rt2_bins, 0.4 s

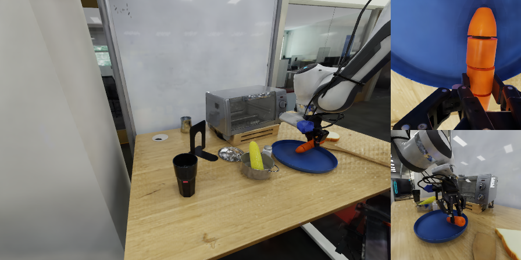R 392 -282 49, -21 -30 -93, 82 -57 -1, 32. Camera 305 526 413, 67 -62 -41, -69 -72 -4

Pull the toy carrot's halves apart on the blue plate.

0 128 128 120 125 128 127 253
